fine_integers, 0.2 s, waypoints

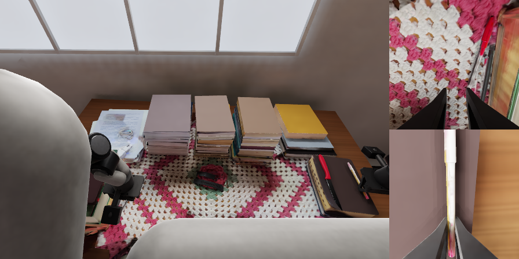R 361 -499 81, 17 -1 -98, -12 -99 -1, 8. L 334 268 76, 1 6 -100, 10 99 7, 21. Base. Camera 61 61 672, 69 0 -72, 0 -100 0
36147,-49930,8051,31216,-1834,2729,765,33392,26761,7556,1600,31289,1025,2147,0,0,0

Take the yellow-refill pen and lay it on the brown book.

36060,-49762,7890,31243,-1843,2655,2232,33415,26753,7563,1573,31279,1015,2256,-29,-25,0
